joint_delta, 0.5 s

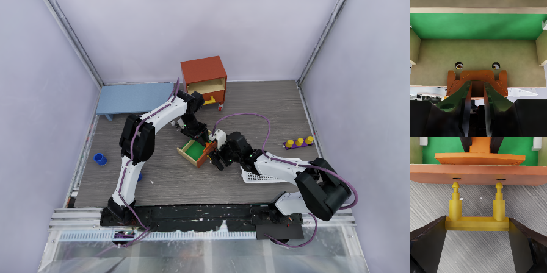R joints 38 77 31 4 -9 -8, 245 -79 57, 47 58 -66, 78 -63 0, 67. L joints -35 130 111 -73 22 -84, 298 -18 82, -25 -28 -93, 77 -64 -1, 16. Camera -164 -24 929, 51 0 -86, -1 -100 -1

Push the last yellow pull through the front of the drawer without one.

R498501498505504503459 L501490488510497497484
